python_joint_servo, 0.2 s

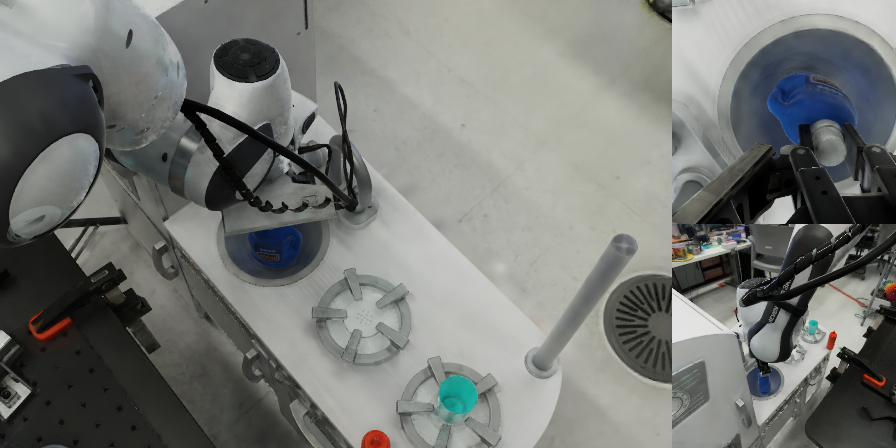R joints 18 73 1 -88 -4 161 -43, 579 210 58, -1 0 -100, -90 43 1, 24. Camera 323 -274 1052, 29 37 -88, 79 -61 0
arm.servo_j([0.317, 1.267, 0.023, -1.538, -0.066, 2.804, -0.744])
arm.gripper.move(0.024)

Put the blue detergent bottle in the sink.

arm.servo_j([0.319, 1.267, 0.020, -1.534, -0.066, 2.801, -0.741])
arm.gripper.move(0.000)
